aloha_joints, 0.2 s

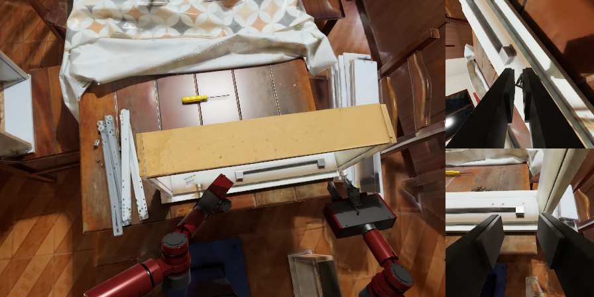R joints 73 -86 69 81 -58 -20 -114, 325 -400 113, 81 2 -59, 2 -100 0, 38. L joints -94 -119 151 -33 54 25 33, 383 -80 63, 49 -51 -71, -48 52 -71, 8. Camera 260 8 984, 24 -11 -96, -16 -98 7
[-1.640, -2.082, 2.637, -0.574, 0.951, 0.438, 0.570, 0.11, 1.266, -1.504, 1.208, 1.421, -1.018, -0.350, -1.984, 0.48]

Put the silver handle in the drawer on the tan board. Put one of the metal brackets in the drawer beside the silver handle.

[-1.673, -2.132, 2.574, -0.453, 1.097, 0.391, 0.451, 0.29, 1.267, -1.503, 1.208, 1.421, -1.017, -0.350, -1.984, 0.47]
